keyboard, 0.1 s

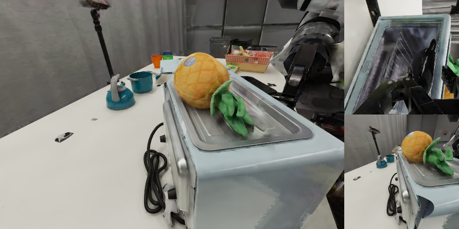R 211 151 284, -59 38 -71, -25 -92 -29, 46. Camera 336, -2 51 86, 100 4 0

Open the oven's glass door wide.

-
